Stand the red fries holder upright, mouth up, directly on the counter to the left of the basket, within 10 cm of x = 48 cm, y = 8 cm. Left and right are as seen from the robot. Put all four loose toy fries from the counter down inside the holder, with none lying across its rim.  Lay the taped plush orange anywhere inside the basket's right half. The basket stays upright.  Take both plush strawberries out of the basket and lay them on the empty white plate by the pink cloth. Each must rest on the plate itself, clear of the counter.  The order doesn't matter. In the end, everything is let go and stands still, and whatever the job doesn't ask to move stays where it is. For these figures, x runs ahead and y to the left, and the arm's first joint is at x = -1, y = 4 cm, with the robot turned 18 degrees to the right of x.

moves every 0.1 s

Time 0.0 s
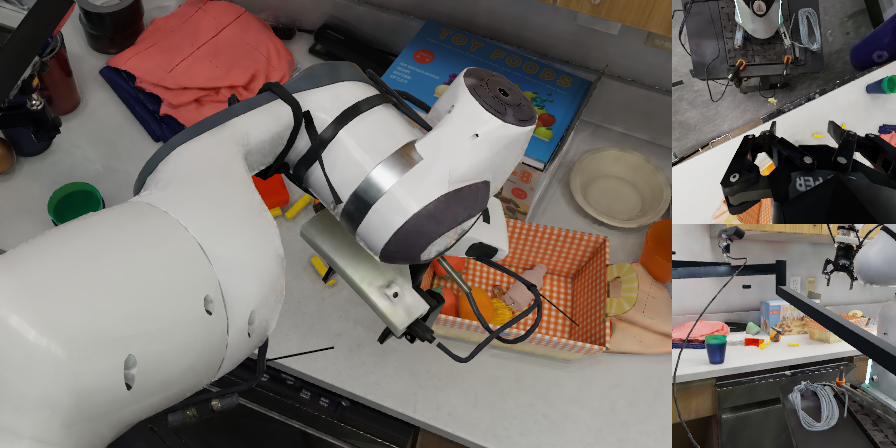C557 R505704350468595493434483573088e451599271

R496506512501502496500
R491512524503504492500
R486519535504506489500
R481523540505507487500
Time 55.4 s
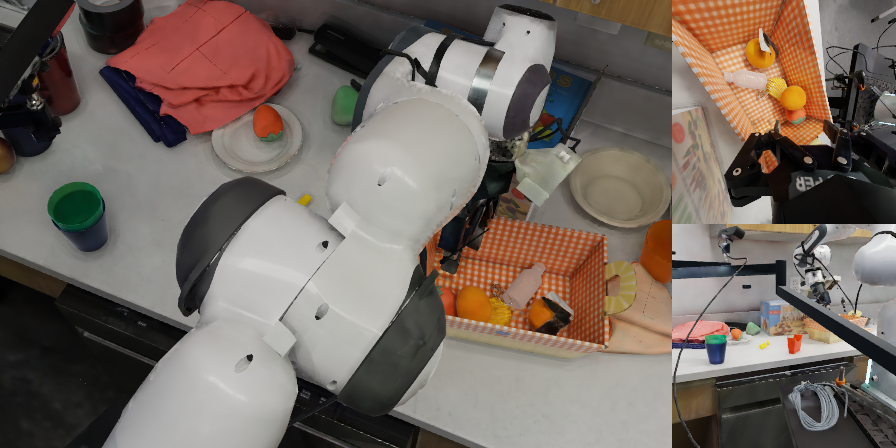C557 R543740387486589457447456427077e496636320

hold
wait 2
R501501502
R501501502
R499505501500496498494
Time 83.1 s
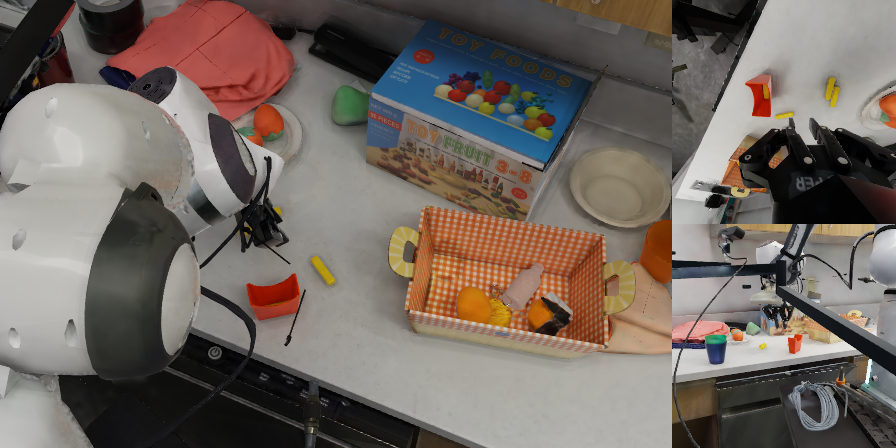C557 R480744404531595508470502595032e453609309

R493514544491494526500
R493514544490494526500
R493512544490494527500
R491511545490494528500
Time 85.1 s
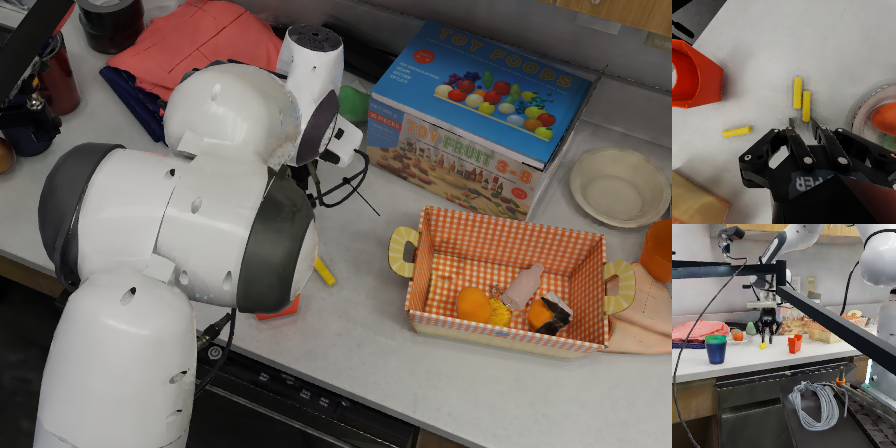C557 R480765425484598491462503592032e470634334

R485500504501498504500
R485498505501498504500
R485498505501498504500
R485498505501498504500
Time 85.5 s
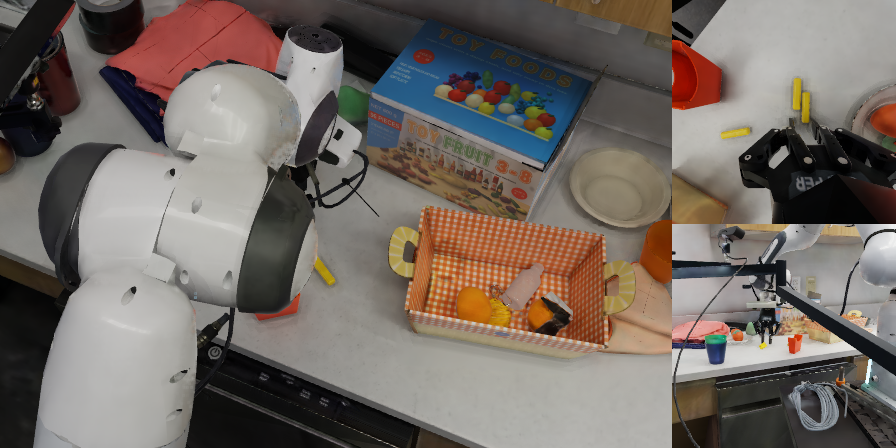C557 R479765426483598491461502592032e470634334

R487498504501498503500
R492499502
R496500500
hold
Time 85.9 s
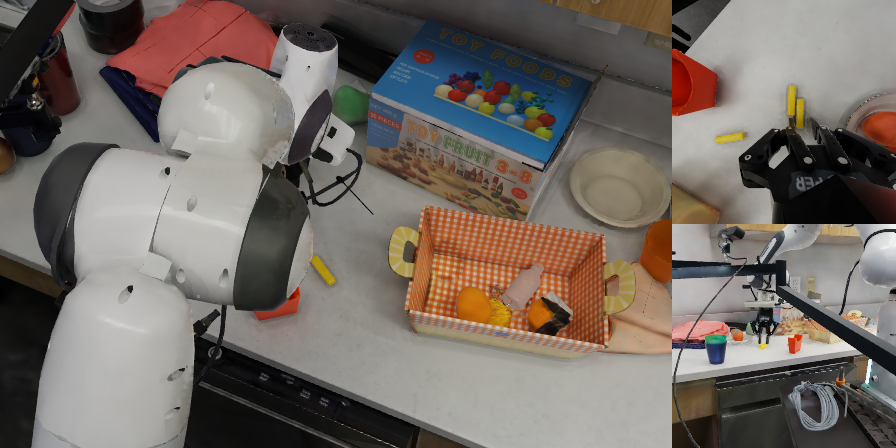C557 R476765427481598492460500592032e469634334

hold
hold
R502500499
R502500499
R502500499
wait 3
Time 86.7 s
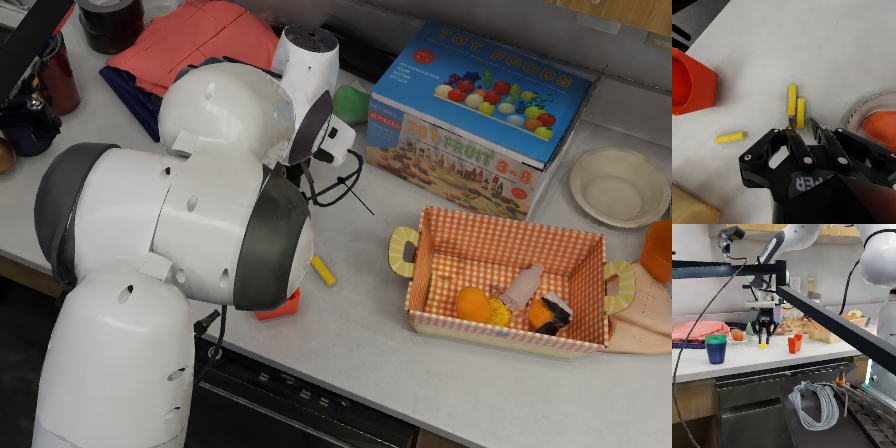C557 R476765427481598492460500592032e469634334

hold
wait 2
R500499500500500501468
R499499500500500501468
R499499500499500501469
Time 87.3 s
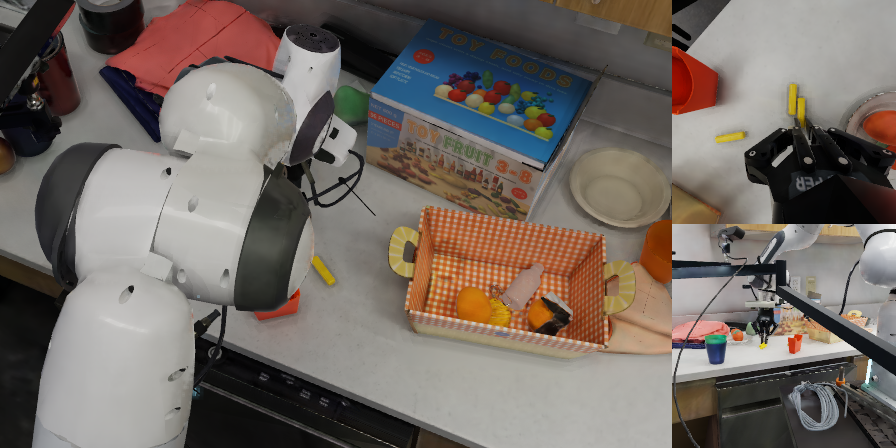C557 R476765426481598492460500592013e469634334

R499499500499500500486
R499500501500500500490
R499500501500500500490
R499501500500500500490
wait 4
R500486498
R501473495
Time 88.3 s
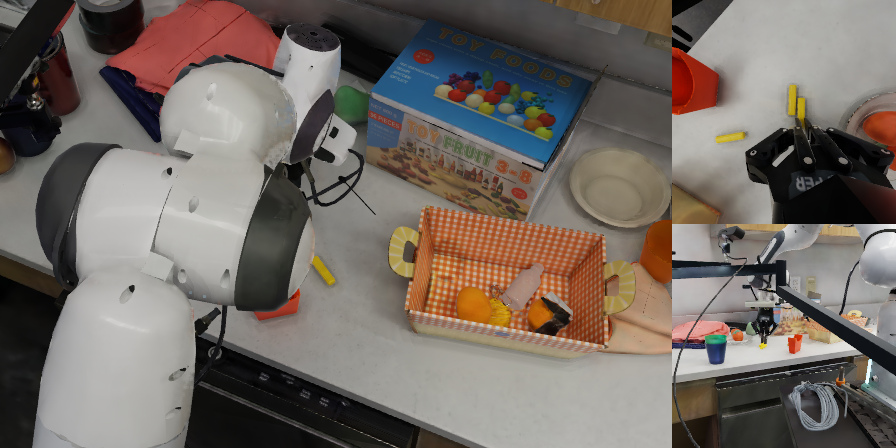C557 R476764427481598491460500591011e469633334

R502464483502502493490
R503457471504504487490
R504456454506505480490
R505457440507506475490
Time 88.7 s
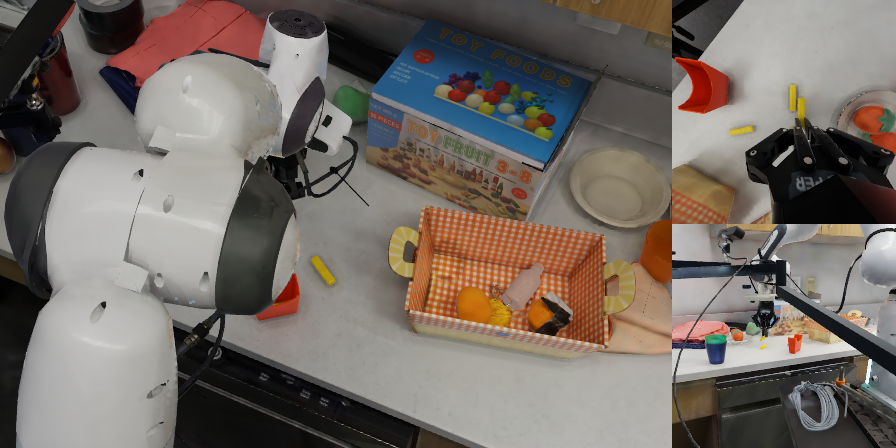C557 R477756424490599495462501593011e465626328

R505459431508506474490
R504459427509506474490
R505460427509506475490
R504460428510506476490
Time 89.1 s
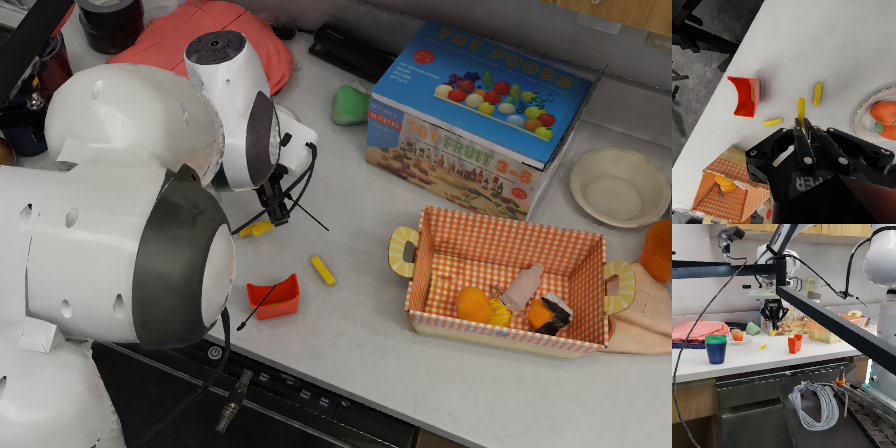C557 R480746409518598501468505595011e456612313

R503461430510506477490
R501461432511506478490
R499468441511505481490
R498475449509504485490
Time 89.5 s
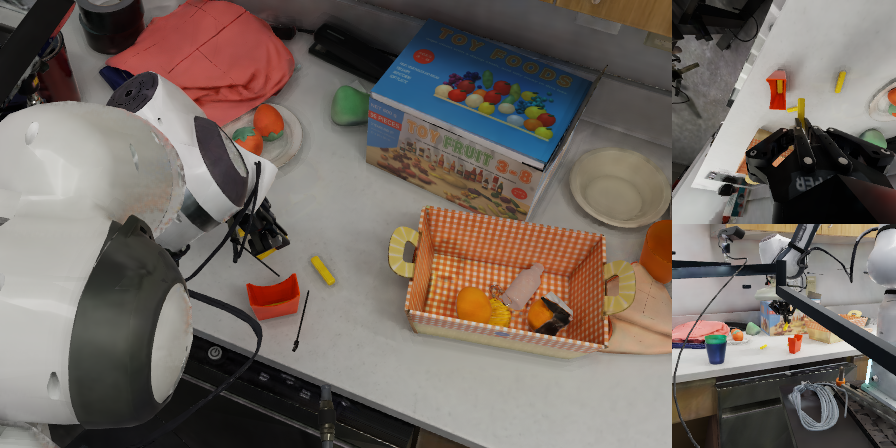C557 R481737394540591508474503597011e453604298

R499481458507503488490
R500487469505502492490
R499495477504501495490
R499501482503500497490
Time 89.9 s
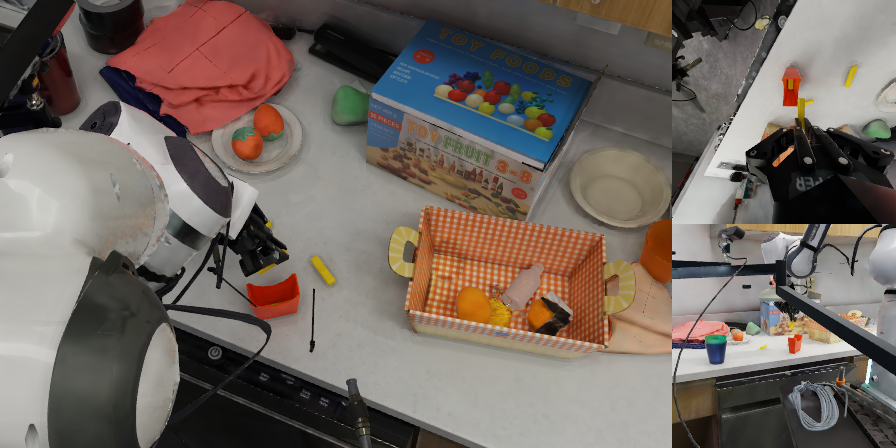C557 R482734387548587510477502597011e452602291

R498504484502500497490
R498505486
R497506487
R497508488
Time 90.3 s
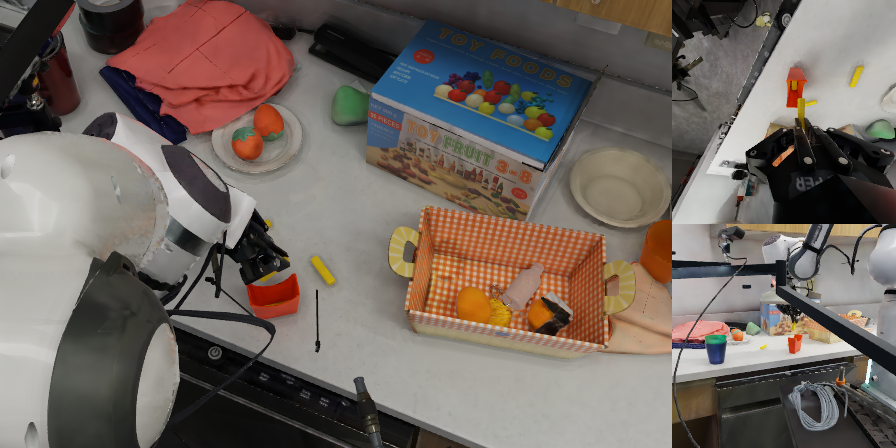C557 R482736385549586510477502597011e452602291

R497508489
R497507491
R496506492
R496505494
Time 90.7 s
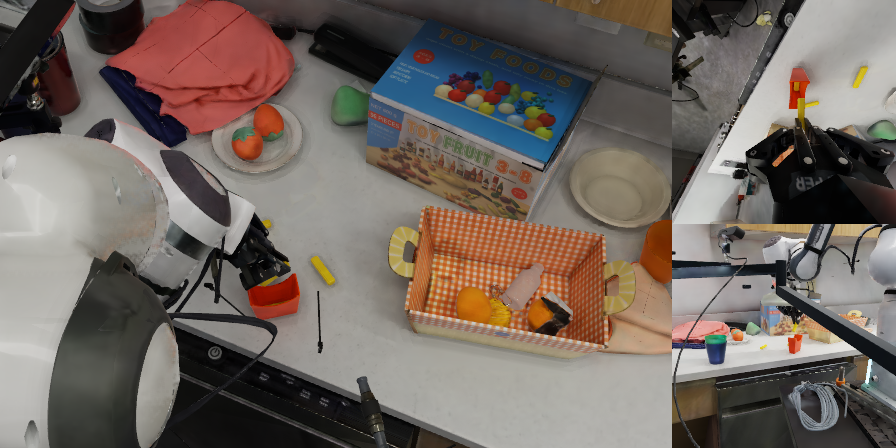C557 R482737384550586510478502597011e452602291

R496504494
R496504494
R496504494
R496504495
R497502496
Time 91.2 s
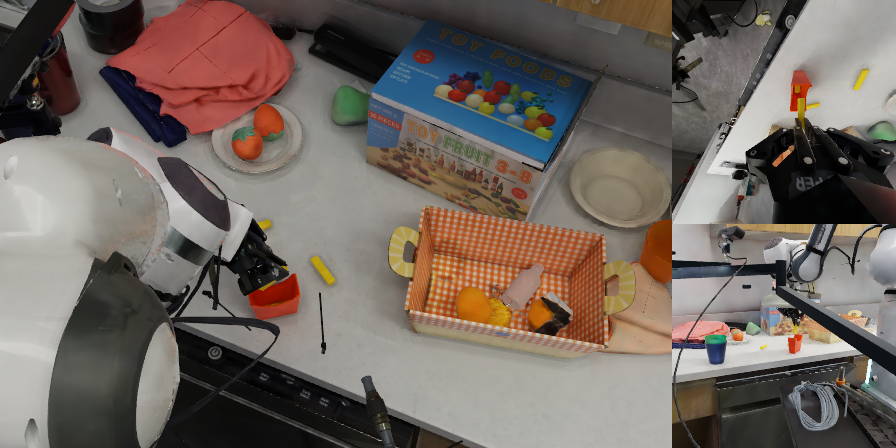C557 R482738383550586511477501597011e452602291

R499499498
R500497499
R501496500
R501496500
R501496500
R501496500
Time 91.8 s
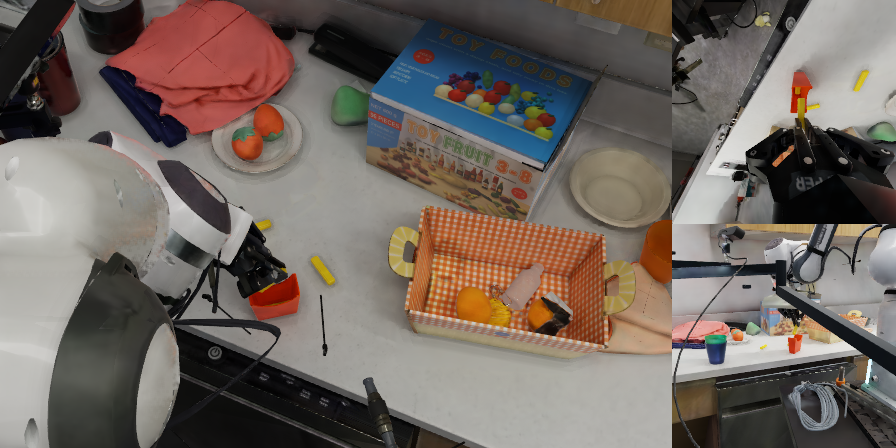C557 R481739383550586511477501597011e452602291

R500497500
R500498499
hold
hold
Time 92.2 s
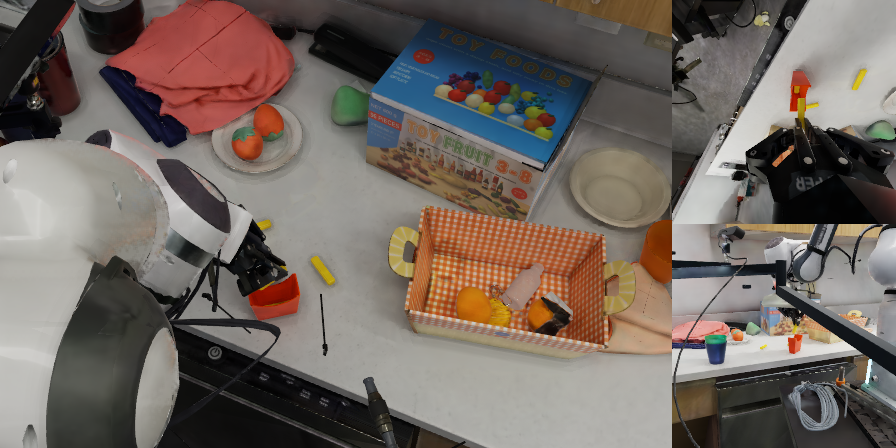C557 R481738383550586512477500597011e452602290

hold
hold
hold
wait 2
R501511500
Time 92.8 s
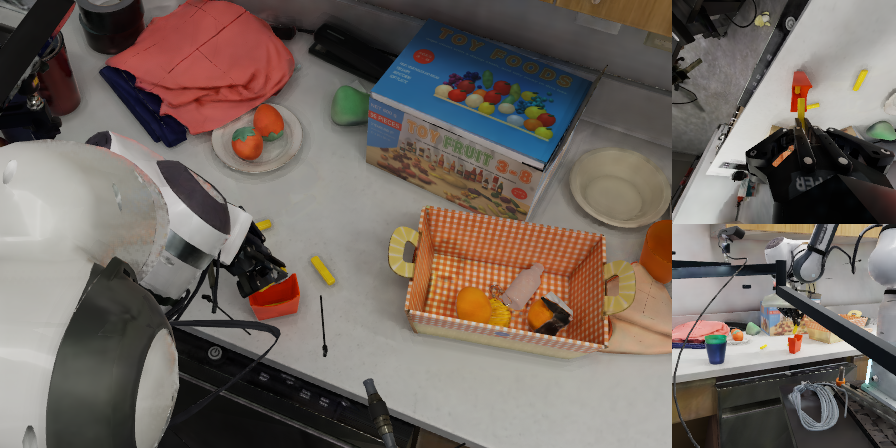C557 R481738383550586512477500597011e452602290

R501523501
R500531501
R499537502
R499539504
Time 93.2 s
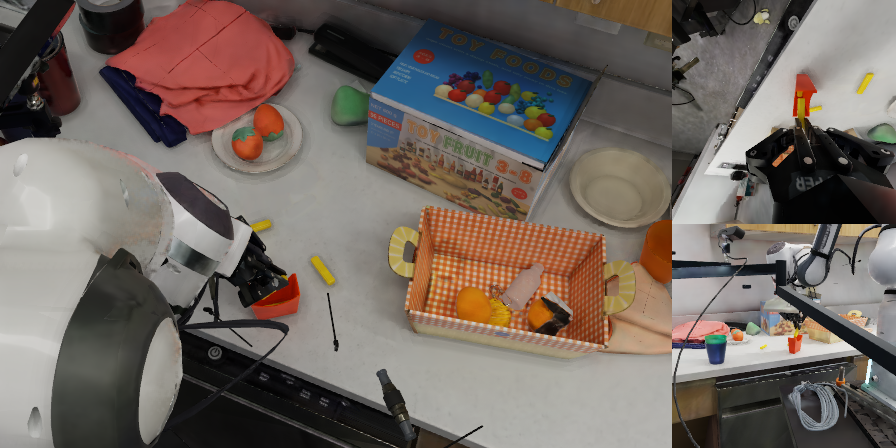C557 R481743381551585513476500597011e452602293

R500539505
R501530507
R502522510
R502514511500501500514
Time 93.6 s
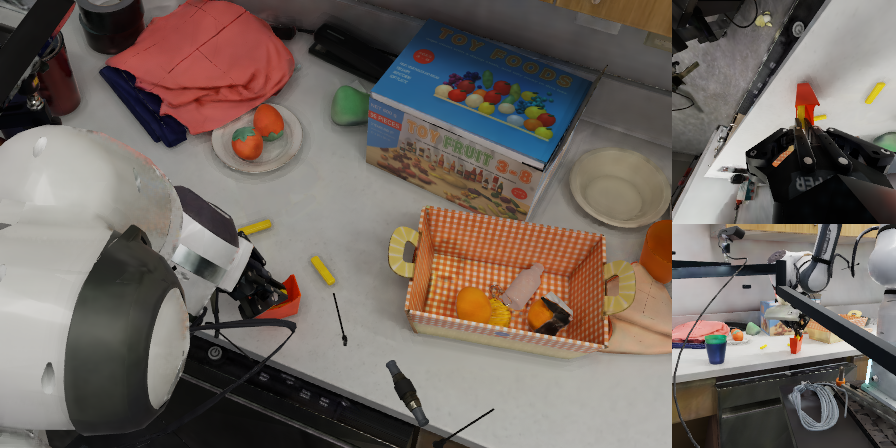C557 R481749380550586512476501597011e452604298

R502511512501501500512
R502510511501501500512
R502510510
R502510509
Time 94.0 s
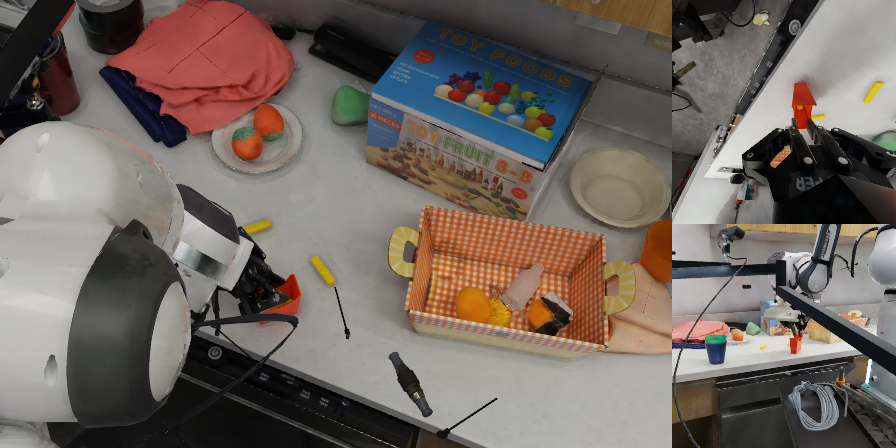C557 R481749382550585513476500597023e452604299

R502509506
R501506504
R501503501
hold
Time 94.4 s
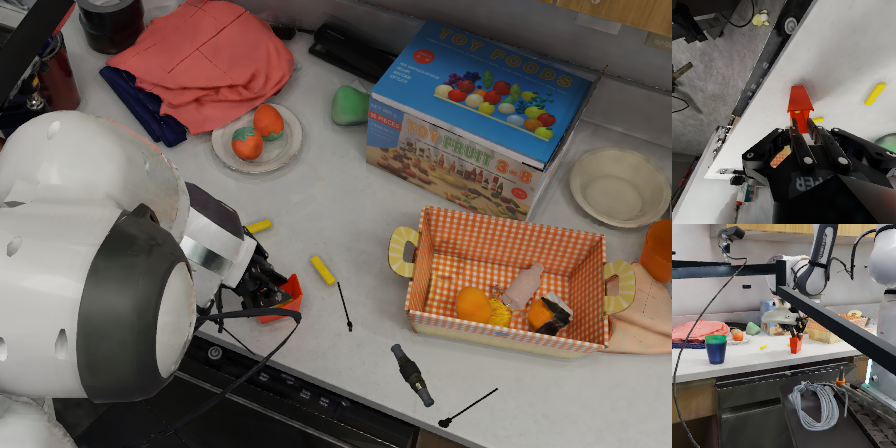C557 R482752384550586512477500597023e453606303

R500497498
R499497497
R496482498
R493468498
R491465507498499506500
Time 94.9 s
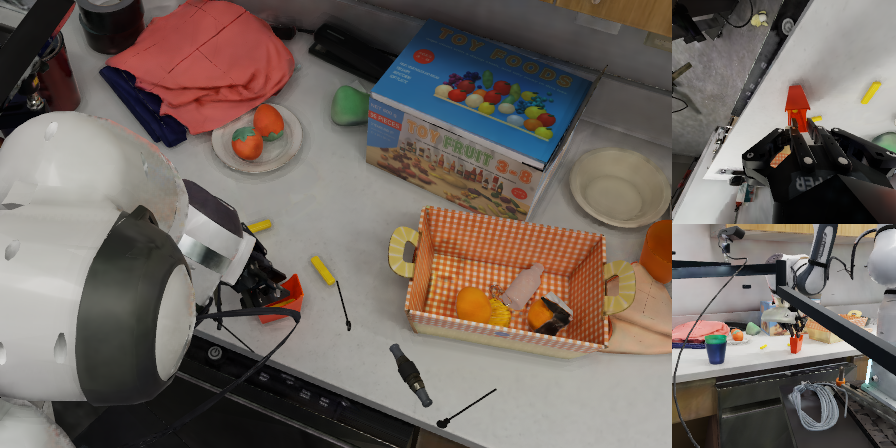C557 R481750385549586512477499597023e453606302

R491467514495498511500
R492478524493496517500
R492491534492495521500
R491502541492494524510
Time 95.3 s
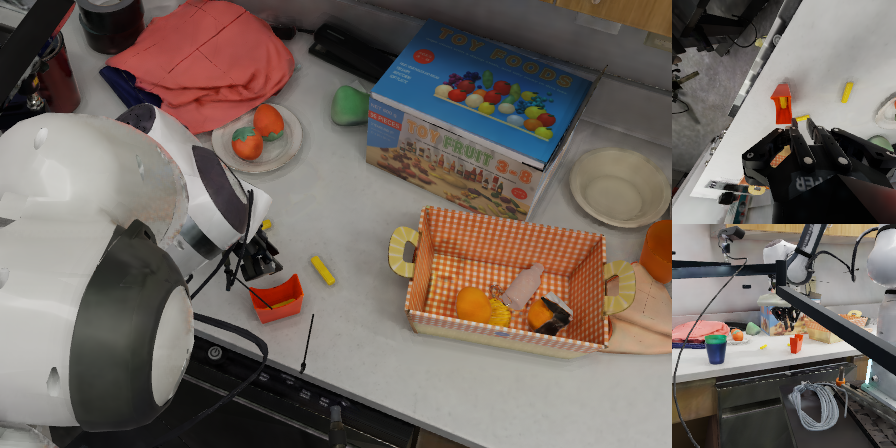C557 R478743392533594508474501597023e453605300

R490510546492494525510
R489516550491494525509
R488519551491494525500
R486519551490494525500
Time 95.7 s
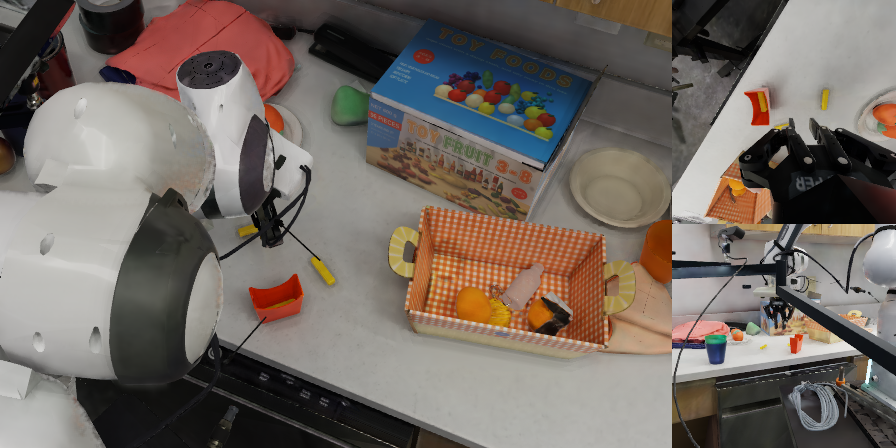C557 R477745404509600503470500595032e457609309

R484518552490493526500
R483519547491494525500
R483521542492494524500
R483527530494495517500
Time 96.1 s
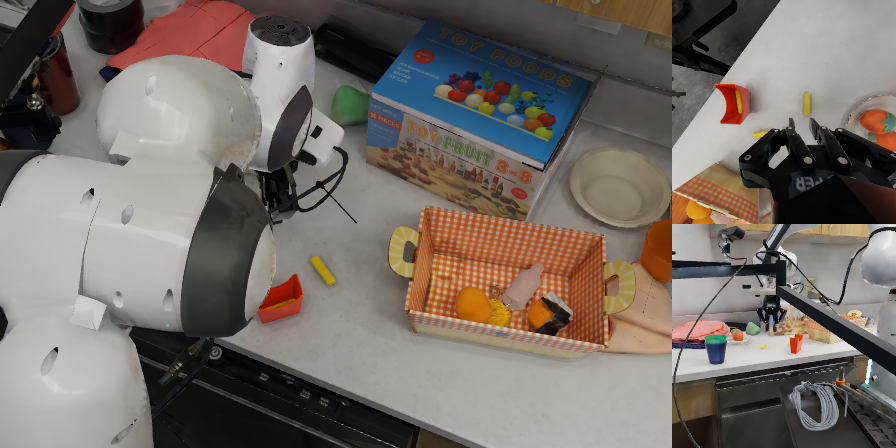C557 R476750416489599495465501594032e464619321

R482530519496496512500
R481528511498497508500
R480519505499498506500
R482513504500498505500
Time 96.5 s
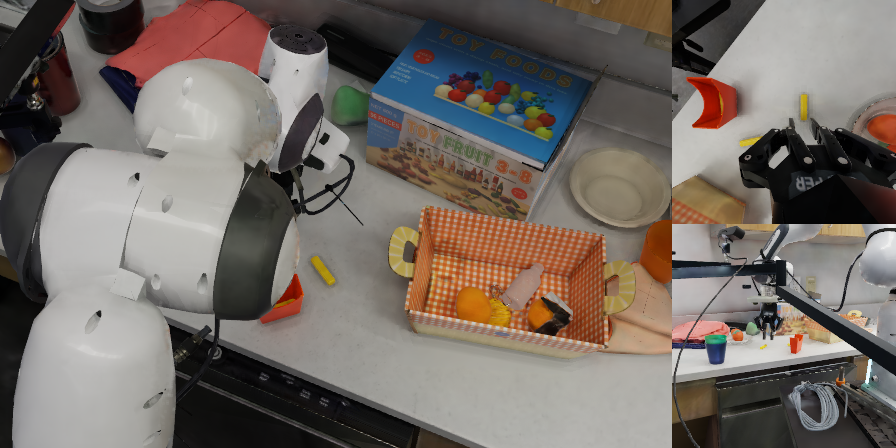C557 R475759419484598492464502593032e467626328

R484509504500498505500
R485508503501498504500
R486507504501498504500
R486508504501498504500
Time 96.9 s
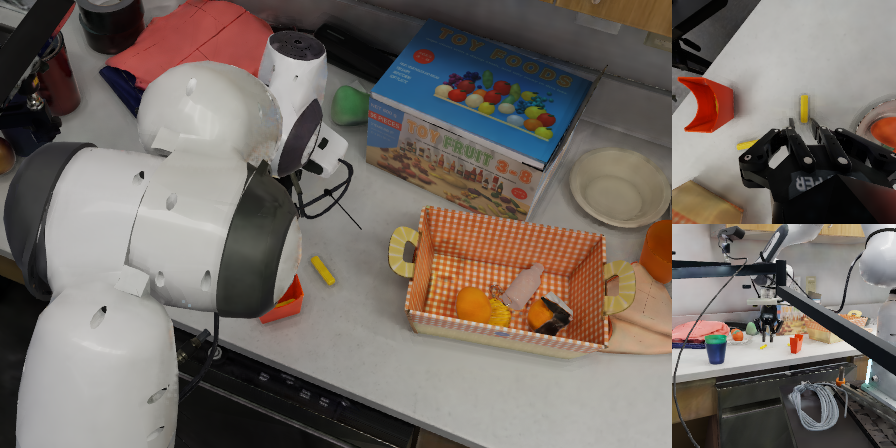C557 R474761419484598492464502593032e467627329

R486509503500498504500
R485510503500498504500
R485510503501498504500
R486507504501498504500
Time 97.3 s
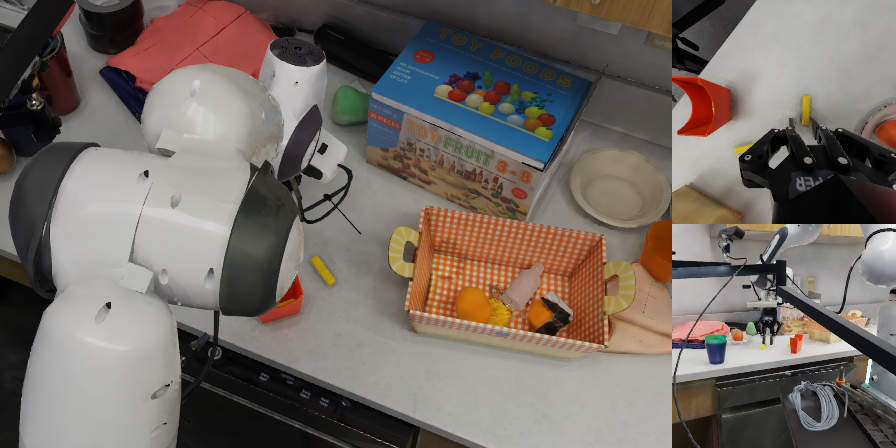C557 R474764419484598491464502593032e467628330

R486504504501498504500
R486502504501498504500
R487500504501498504500
R487500504501499504500
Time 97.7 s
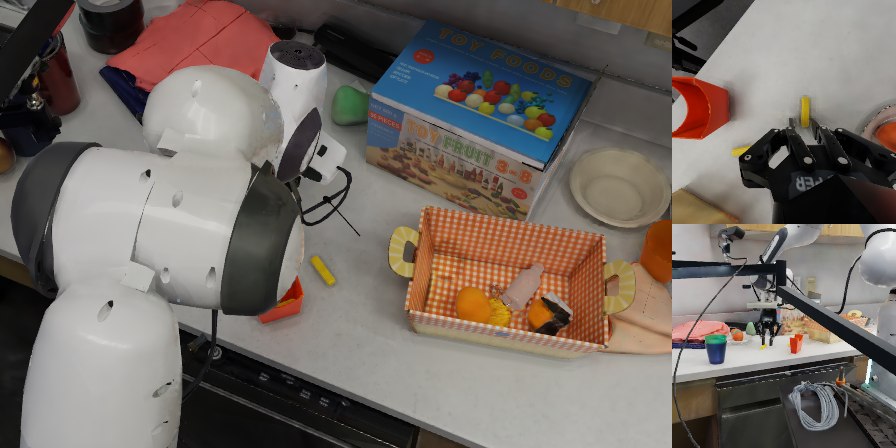C557 R473765419482598492464501593032e467628330

R489500503500499503500
R492501502
R496501501
hold
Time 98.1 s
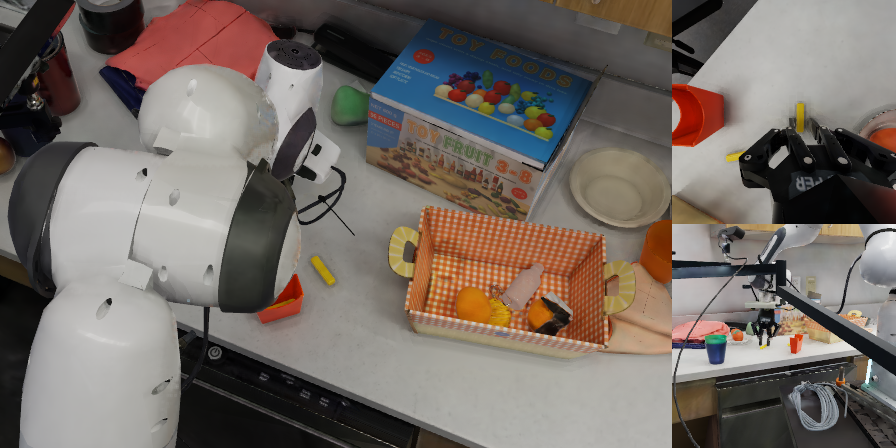C557 R470765420480598492463500593032e467629331

R502500499
R502499498
R502499498
R501499498
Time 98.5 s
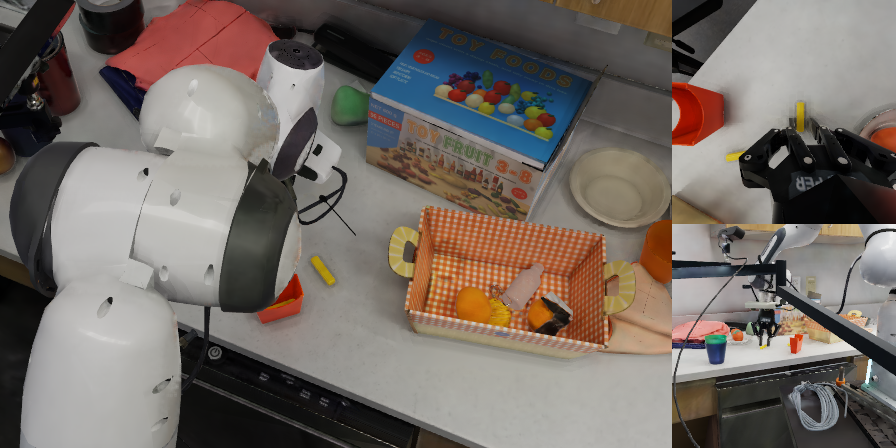C557 R471765420480598492463500593032e467629331

hold
hold
hold
hold
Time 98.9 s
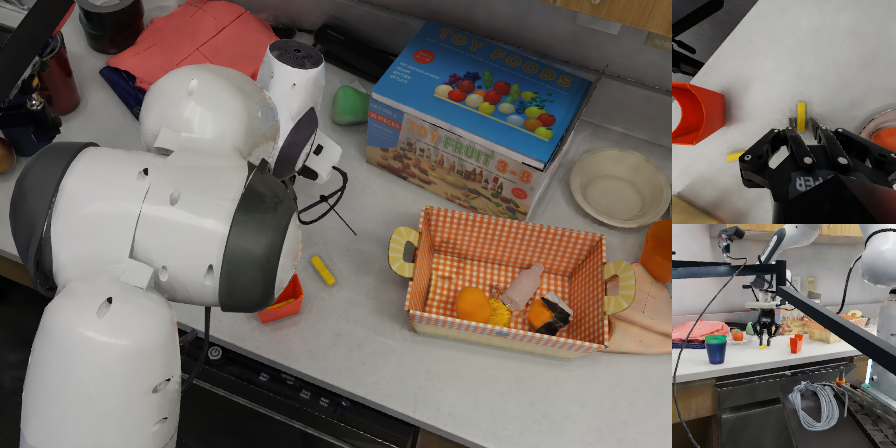C557 R471765420480598492463500593032e467629331

R500499499500500500468
R500499499500500500468
R500499499500500500470
R500499499500500500487
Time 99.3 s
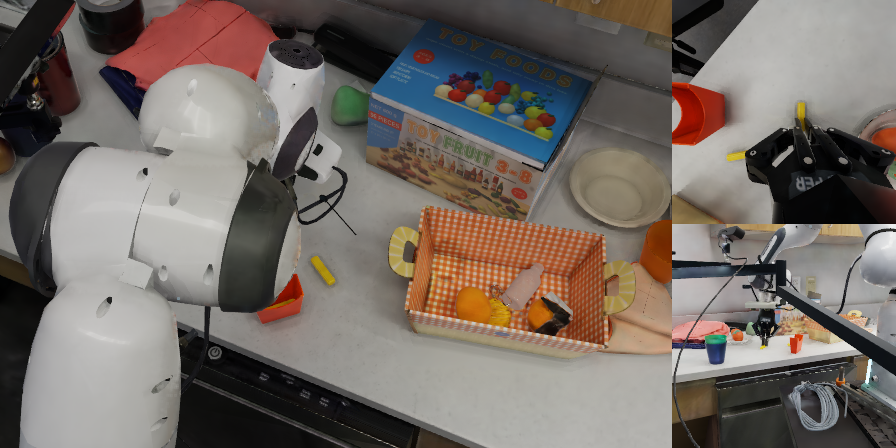C557 R471765420480598492463501593012e467629331

R500499499500500500489
R500499499500500500489
R500499499500500500489
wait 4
R501485497
R502472494
R506460479503501494490
R510452465505502488490
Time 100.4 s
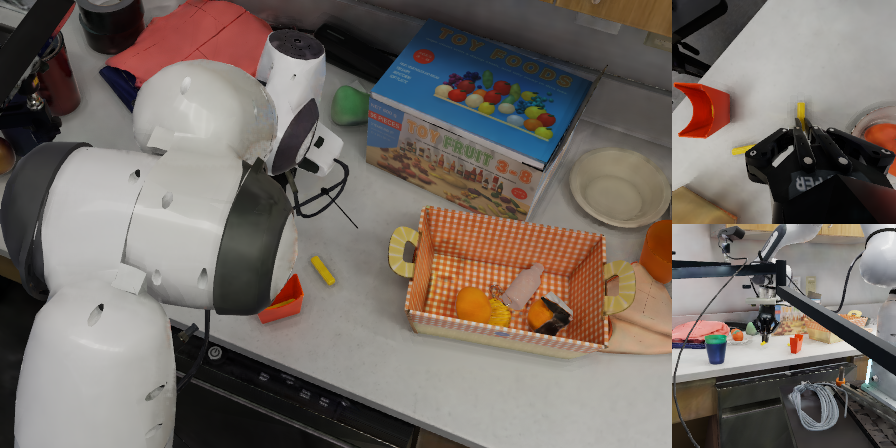C557 R472759419481598492463500593012e465625328

R513451445506503482490
R515453432507504478490
R515455425508504477490
R514456423509504477490
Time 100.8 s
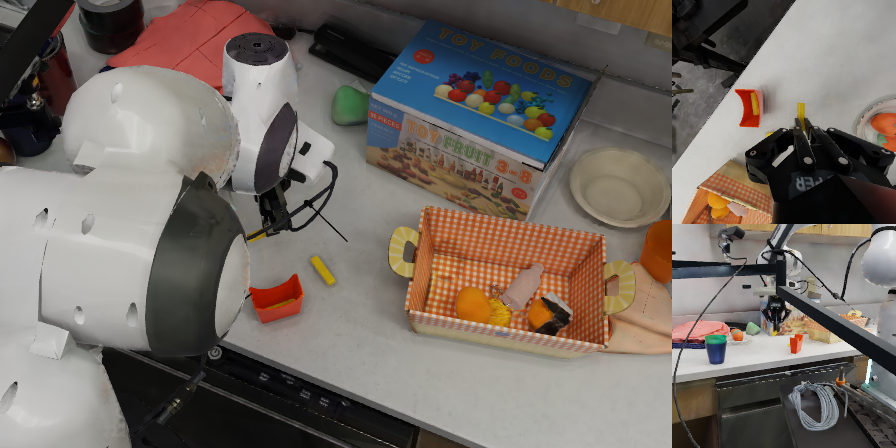C557 R477746404500600497466503594012e459612312

R512463433509503480490
R508471445509502484490
R505479459508502488490
R504485470507501490490
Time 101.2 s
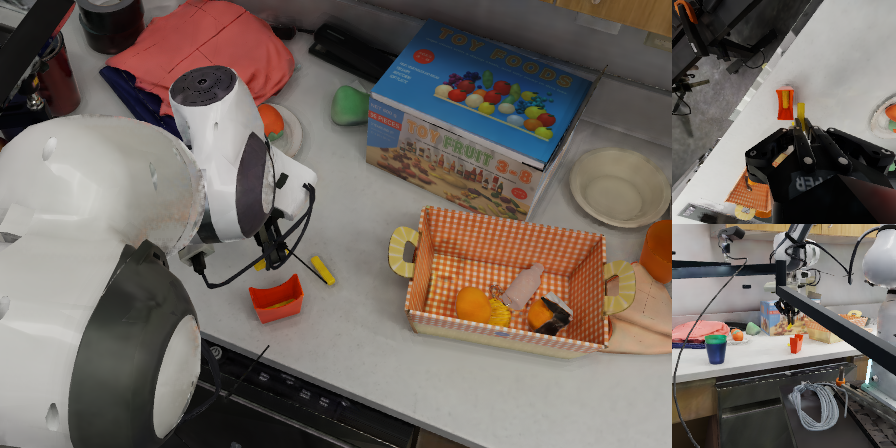C557 R480738389516599503469503595012e454603294

R503490482505501493490
R501498489504500495490
R501504493504500496490
R501507495504500496490
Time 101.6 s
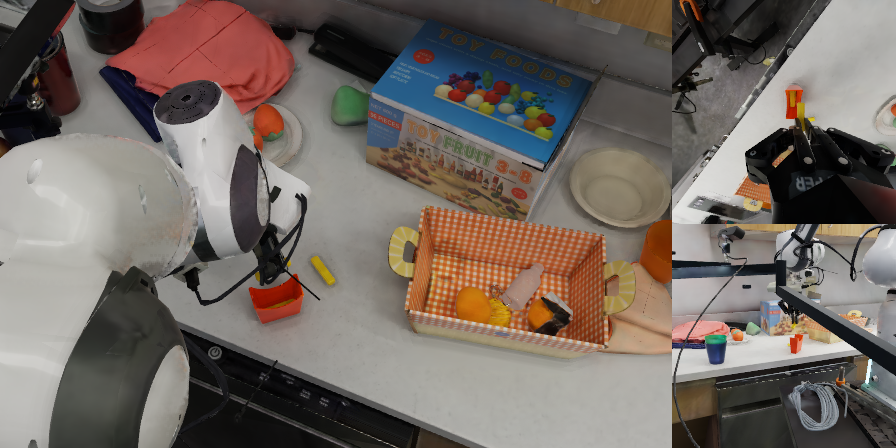C557 R481737385520598504469503595012e454602290

R501509496504500497490
R501509497504500497490
R501509498504500497490
R501509498503500498490
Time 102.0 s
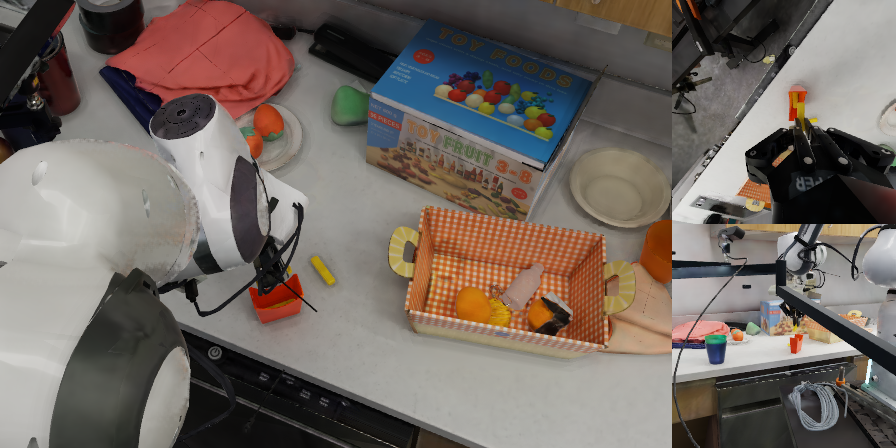C557 R481739383521598505470502595012e454602290

R501508500503499498490
R501506501503499498490
R501505503503499498490
R501505503503500499490
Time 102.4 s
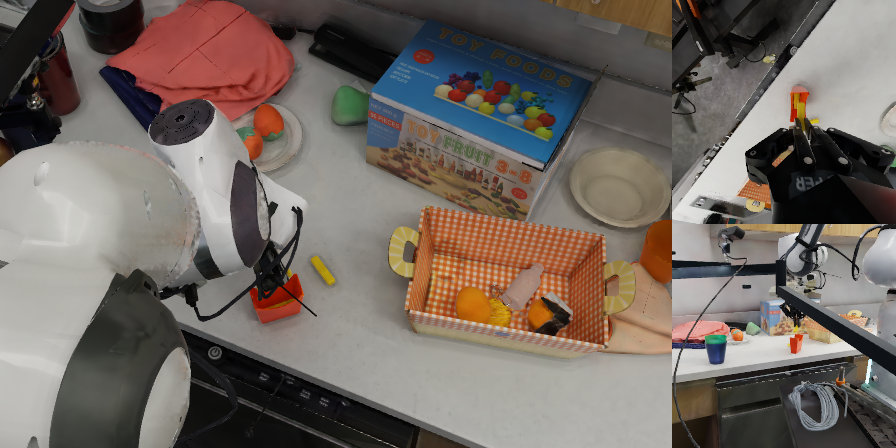C557 R481740382522597505470502595012e454602290

R501504503503500499490
R501504503503500499490
R501504502
R501504501
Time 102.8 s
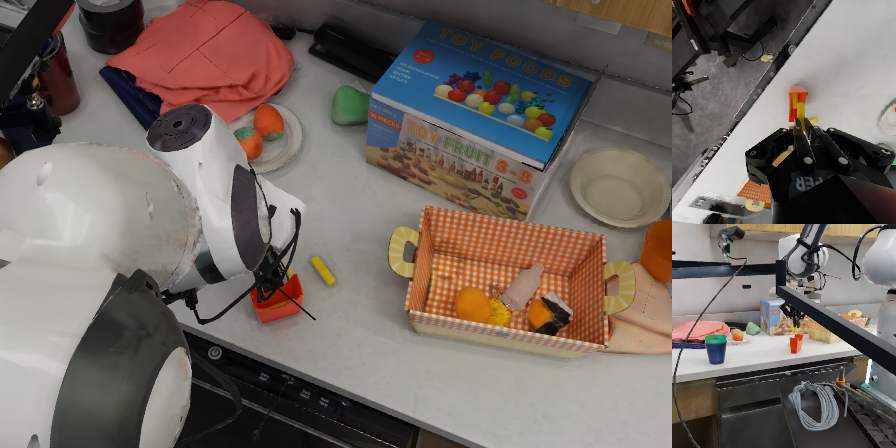C557 R481740383522597507470500595012e454602290

R501503501
hold
hold
hold
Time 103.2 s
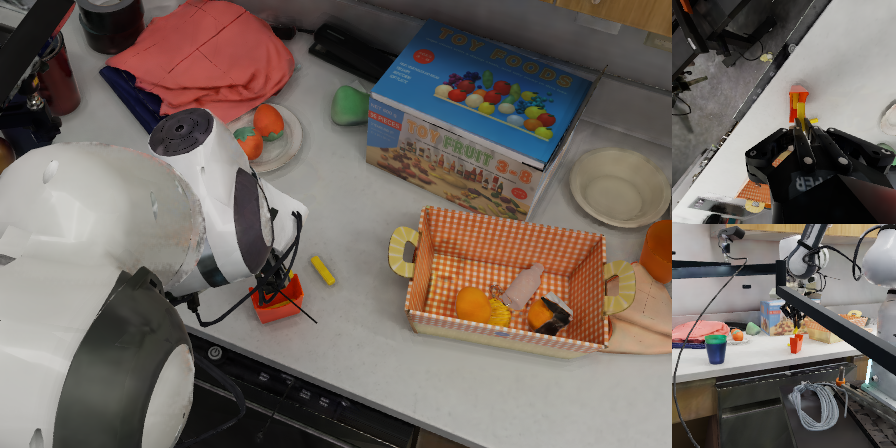C557 R482741383522597507470500595012e454602291

hold
hold
hold
hold
hold
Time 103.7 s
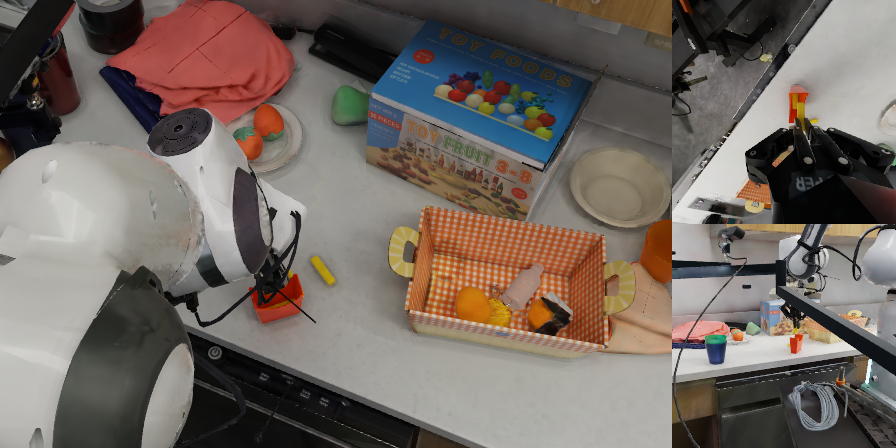C557 R481741383522597507470500595012e454602291

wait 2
R500507501
R500515501
R500521501
R500526501
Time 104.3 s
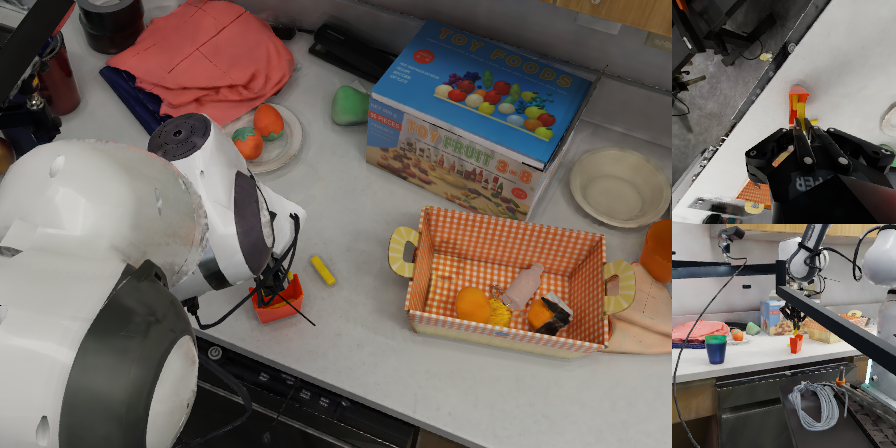C557 R481744383523597508470500595012e455603293

R500527500
R501526501
R501518502
R502511502
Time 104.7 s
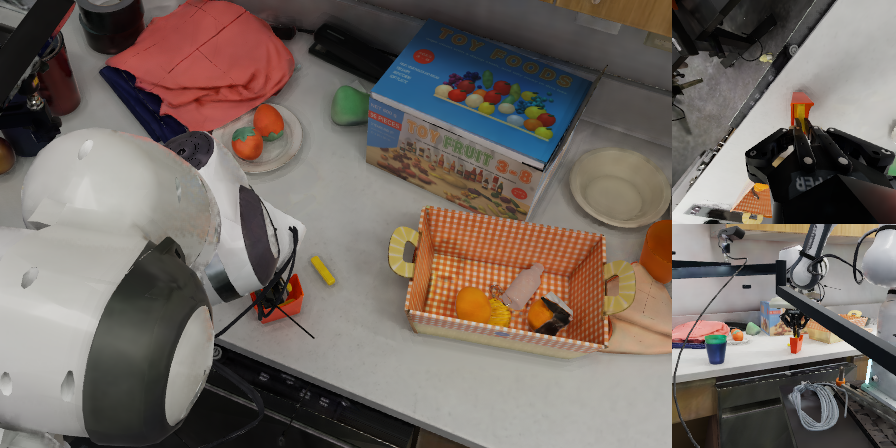C557 R481751383522597507470500595012e456604298

R503504503500500500514
R503501503500500499511
R503500502500500499511
R503501502
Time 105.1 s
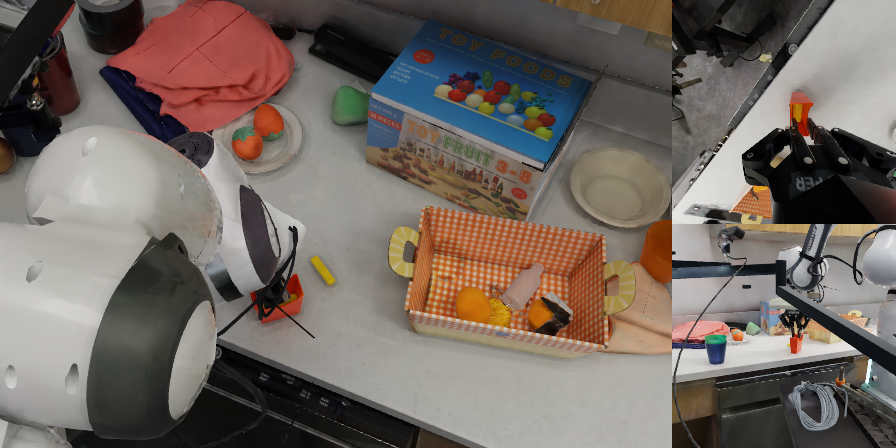C557 R481751383523597507469500595023e456605299

R503501501
R502501501
hold
hold
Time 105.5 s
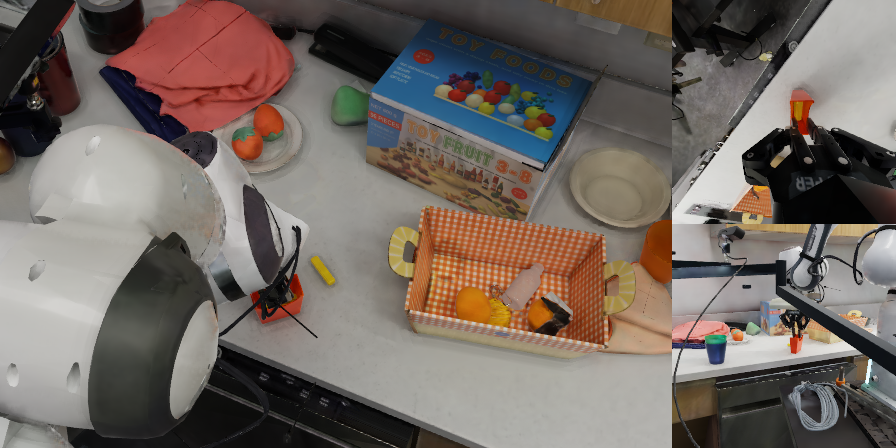C557 R482751383523597507470500595022e457605299

R498501500
hold
hold
R499485500
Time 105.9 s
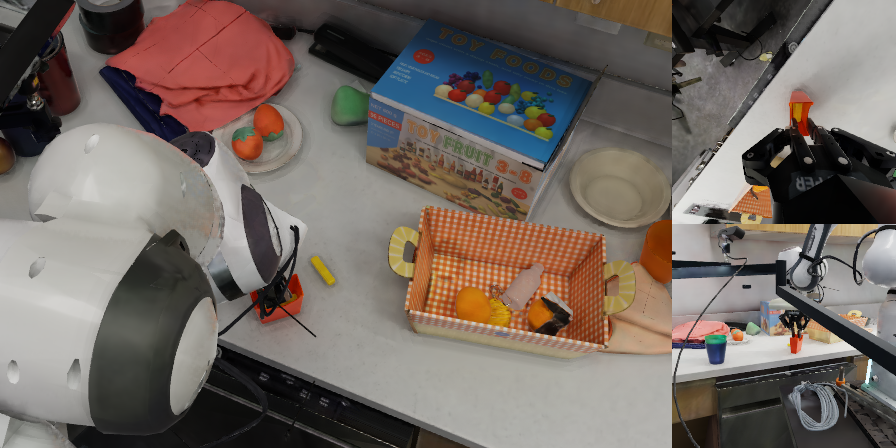C557 R481751384523597507469500595022e456605300

R499470500
R501468502500506500500
R501469502500512501500
R501477503500518502500
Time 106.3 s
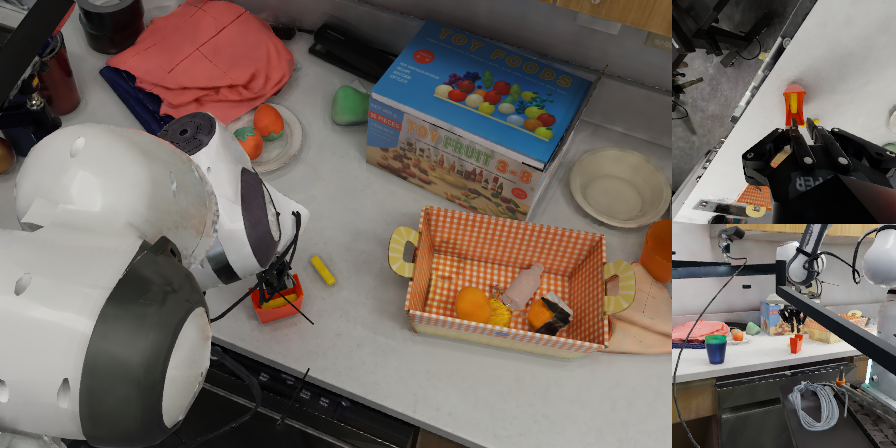C557 R483746386524597506476500597022e456604298

R501486504500523502500
R501493506500526502500
R501499508499528502500
R502504510499528503510
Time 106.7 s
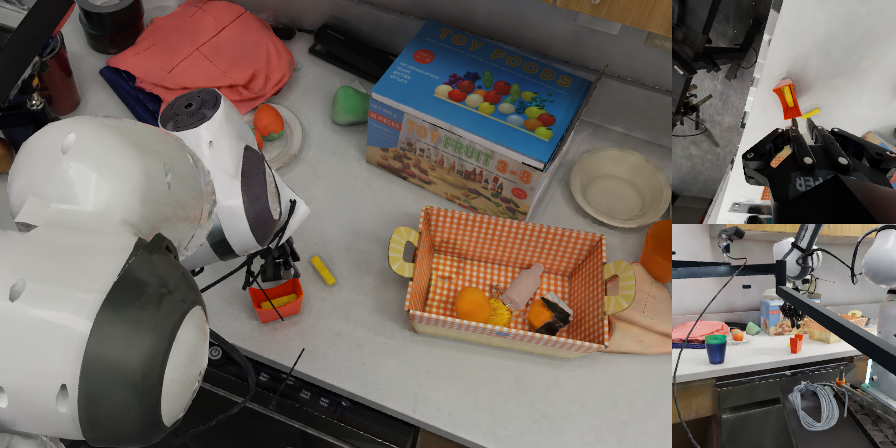C557 R486743388525597501501499600023e456604298

R502508513499528503510
R503509514499528504509
R503509515499528503500
R503509515499528503500
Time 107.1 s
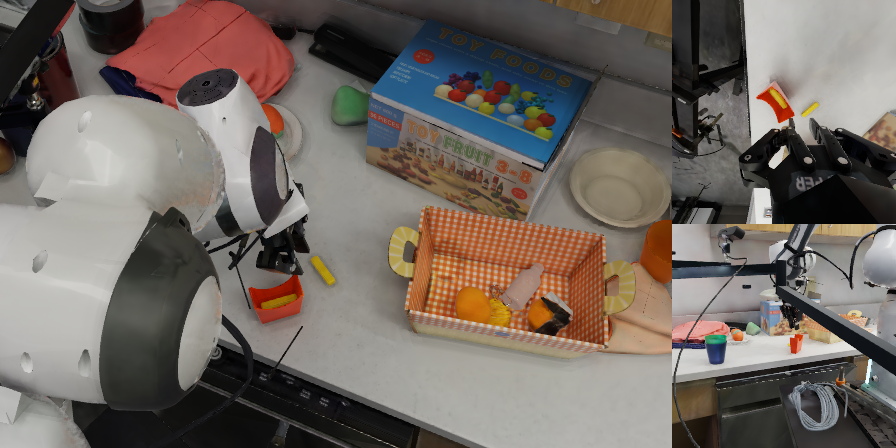C557 R488745392524597495528498596032e457607304

R504508515499528503500
R504507514499528504500
R504507514499528504500
R504507514499528503500
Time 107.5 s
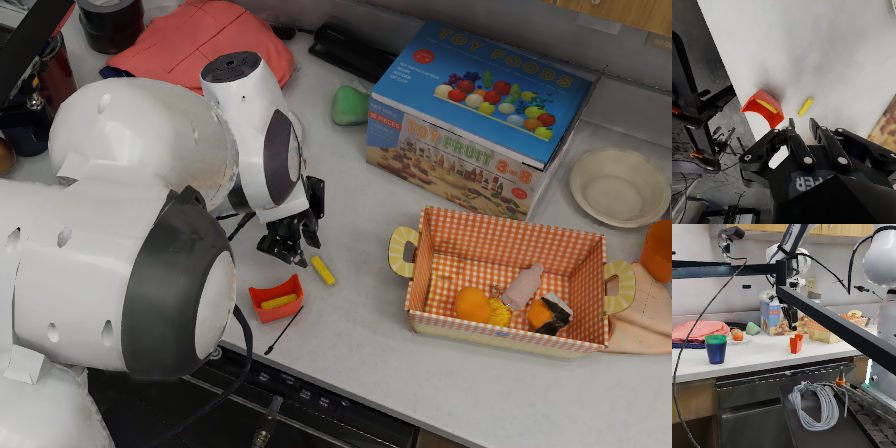C557 R491747396521597489553498585032e458610311

R503507514499528503500
R502508513500528503500
R501508513500528504500
R501511511500525504500
